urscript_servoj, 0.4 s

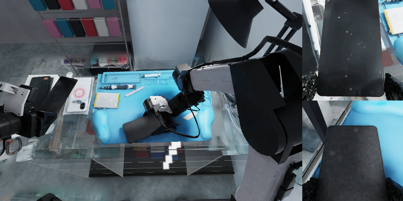R joints 17 117 66 -45 -55 -96, 265 -4 28, -30 76 -58, 94 35 -4, 74. L joints 37 74 42 -33 33 46, 277 322 100, 61 -22 -76, -30 -95 4, 73. Camera 53 -8 572, 49 0 -87, -2 -100 -1
servoj([0.3001, 2.0476, 1.1440, -0.7870, -0.9582, -1.6830]) # right
rq_move(53) # right
servoj([0.6542, 1.2846, 0.7285, -0.5699, 0.5775, 0.7990]) # left
rq_move(56) # left

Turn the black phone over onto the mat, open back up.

servoj([0.3188, 1.8196, 1.0780, -0.7089, -0.9869, -1.0475]) # right
rq_move(93) # right
servoj([0.6632, 1.4534, 0.7441, -0.2144, 0.3496, 0.4539]) # left
rq_move(83) # left
